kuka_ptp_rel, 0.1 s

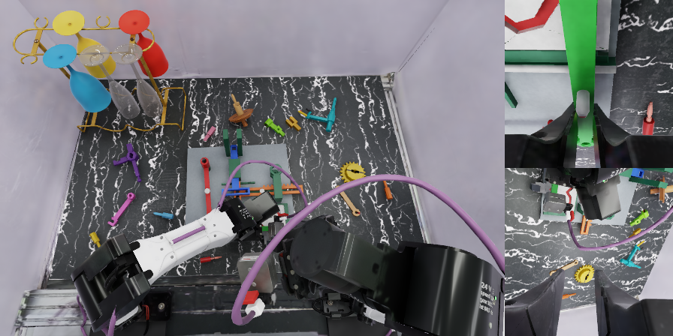R joints 67 81 119 -95 7 -43, 134 -93 369, 31 44 -84, 87 22 43, 30. L joints -58 109 73 -50 -2 32, 197 41 42, 7 -5 -100, -100 0 -7, 14. Camera 73 -3 839, 37 -2 -93, -2 -100 1

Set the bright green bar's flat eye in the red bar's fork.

R: PTP_REL {A1 1.45, A2 -0.01, A3 -0.55, A4 -0.01, A5 0.62, A6 0.75}
R: GRIP(30.0)
L: PTP_REL {A1 0.04, A2 0.21, A3 0.20, A4 -0.06, A5 0.00, A6 -0.11}
L: GRIP(0.0)
